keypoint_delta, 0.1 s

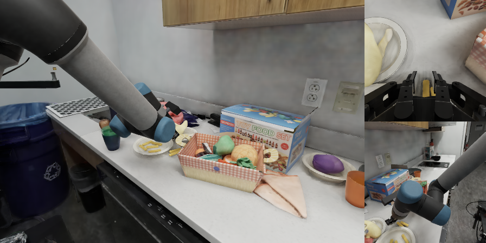R -20 389 738, 49 84 25, 46 0 -89, 26. Camera 431, -1 37 93, 100 2 0

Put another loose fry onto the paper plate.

R500504500498500503502499495
